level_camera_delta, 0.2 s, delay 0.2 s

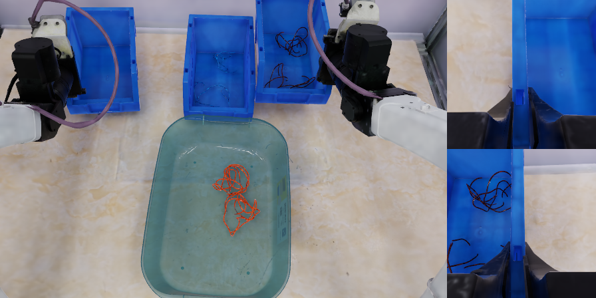R 230 576 543, -1 36 93, 100 5 0, 11. L -316 636 542, -14 39 91, 99 6 13, 11. Camera 725, 3 87 49, 100 -3 0

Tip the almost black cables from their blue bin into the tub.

R500500500500500500489 L529508504504519489489
